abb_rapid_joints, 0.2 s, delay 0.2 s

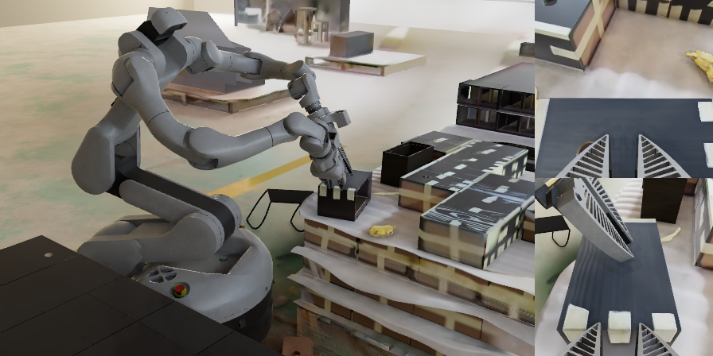R joints -2 -19 -54 -86 11 -45 56, 527 172 127, 4 71 -71, 100 -6 -1, 32. L joints 24 76 30 -120 -123 49 56, 536 296 136, 51 -3 -86, -6 -100 0, 25. Camera 970 -1732 861, -32 88 -34, 94 34 0
T_ROB_R: MoveAbsJ [-2.4,-18.8,-54.1,-86.0,11.1,-44.6,55.9], vmax, fine, tool0;
T_ROB_R: g_MoveTo 32.4;
T_ROB_L: MoveAbsJ [24.0,75.5,29.9,-120.2,-122.9,48.6,56.1], vmax, fine, tool0;
T_ROB_L: g_MoveTo 25.4;

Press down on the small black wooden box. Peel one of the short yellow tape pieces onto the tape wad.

T_ROB_R: MoveAbsJ [-2.5,-18.1,-54.4,-85.0,11.0,-44.1,55.5], vmax, fine, tool0;
T_ROB_R: g_MoveTo 33.8;
T_ROB_L: MoveAbsJ [24.8,75.4,30.0,-120.3,-122.2,48.1,55.6], vmax, fine, tool0;
T_ROB_L: g_MoveTo 26.4;
